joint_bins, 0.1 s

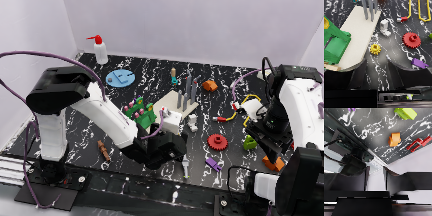R joints 0 55 55 -87 1 -50, 104 -336 159, 5 -3 -100, 76 -64 6, 45. L joints -81 105 46 7 -59 -47, 178 -35 41, 89 -20 -40, -22 -98 0, 69. Camera -351 -97 716, 71 13 -69, 18 -98 0

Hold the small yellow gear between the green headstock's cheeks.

128 128 128 128 128 128 128 128 128 128 128 128 128 196
